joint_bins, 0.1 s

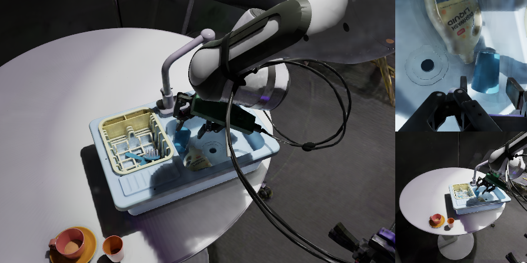R joints -11 30 8 -115 37 158 16, 670 -17 88, 32 27 -91, 72 55 42, 49. Camera 262 414 772, 43 -49 -76, -75 -66 0

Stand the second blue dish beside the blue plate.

128 130 128 129 128 129 128 152
